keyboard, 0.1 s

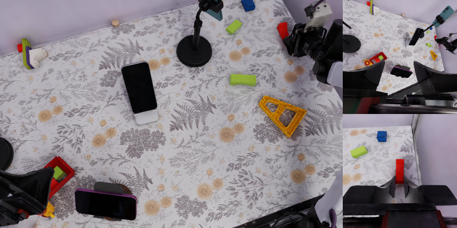R 378 750 526, -26 43 86, 96 0 29, 25. L -263 507 62, 9 45 89, 89 -43 13, 89. Camera 772, 0 94 34, 100 0 0

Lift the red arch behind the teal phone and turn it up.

R> a1 r12 s1 x14
